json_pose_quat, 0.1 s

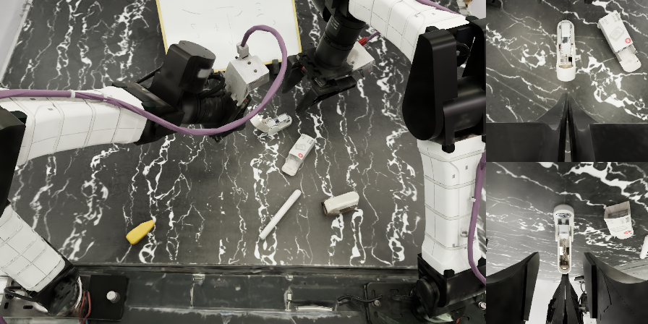R 379 -95 74, -13 22 -97, -86 -51 0, 49. L 312 15 80, 40 -69 -60, -86 -51 1, 0. Camera -108 7 707, 47 0 -88, 2 -100 1
{"right": {"position": [0.379, -0.095, 0.074], "rotation": [0.063, -0.861, 0.492, 0.110], "gripper": 0.049}, "left": {"position": [0.312, 0.015, 0.080], "rotation": [0.224, 0.777, -0.442, 0.388], "gripper": 0.000}}

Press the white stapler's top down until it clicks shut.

{"right": {"position": [0.380, -0.094, 0.064], "rotation": [0.063, -0.862, 0.490, 0.109], "gripper": 0.050}, "left": {"position": [0.313, 0.015, 0.081], "rotation": [0.223, 0.778, -0.441, 0.389]}}
